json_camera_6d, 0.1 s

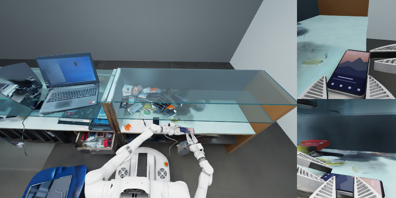R 401 350 1222, -22 -67 71, 97 -19 12, 28. L 338 319 1271, 90 13 42, 20 73 -66, 68. Camera 1569, 0 -68 -74
{"right": {"position": [0.401, 0.350, 1.222], "rotation": [-0.048, -0.718, -0.694, 0.975, -0.185, 0.125], "gripper": 0.028}, "left": {"position": [0.338, 0.319, 1.271], "rotation": [0.392, -0.675, -0.625, 0.202, 0.726, -0.658], "gripper": 0.068}}

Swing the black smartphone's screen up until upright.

{"right": {"position": [0.397, 0.350, 1.223], "rotation": [-0.051, -0.718, -0.695, 0.973, -0.192, 0.128], "gripper": 0.030}, "left": {"position": [0.338, 0.319, 1.271], "rotation": [0.392, -0.675, -0.625, 0.203, 0.726, -0.657], "gripper": 0.065}}
